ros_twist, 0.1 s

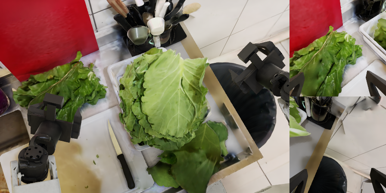R 442 -241 235, 79 3 -61, 32 -87 38, 89. L 525 270 189, 71 -39 -59, -57 -81 -14, 89. Camera 206 157 1009, 30 -13 -95, -39 -92 0

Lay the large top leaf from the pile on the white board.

right_twist: {linear: {x: 0.000, y: 0.000, z: 0.000}, angular: {x: 0.00, y: 0.00, z: 0.00}}
right_gripper: {position: 0.089}
left_twist: {linear: {x: 0.080, y: 0.013, z: -0.059}, angular: {x: 0.23, y: 0.28, z: -0.63}}
left_gripper: {position: 0.089}
